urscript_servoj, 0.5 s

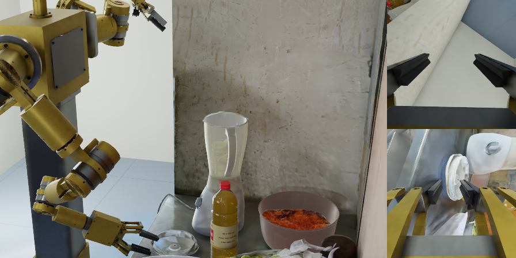R joints -53 90 -43 -83 -25 88 32, 329 -117 36, 73 47 -50, 43 27 86, 40. L joints 13 -67 -69 -115 41 -86 -31, 196 549 608, 76 -1 -65, -31 87 -38, 91. Camera 857 -1698 1060, -22 91 -35, 97 24 0
servoj([-0.9309, 1.5792, -0.7507, -1.4563, -0.4395, 1.5316, 0.5645]) # right
rq_move(142) # right
servoj([0.2286, -1.1709, -1.2037, -2.0038, 0.7135, -1.4996, -0.5434]) # left
rq_move(0) # left

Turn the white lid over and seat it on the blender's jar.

servoj([-0.9232, 1.5812, -0.7480, -1.4417, -0.4370, 1.5172, 0.5636]) # right
rq_move(140) # right
servoj([0.2306, -1.1687, -1.2029, -1.9982, 0.7160, -1.4999, -0.5399]) # left
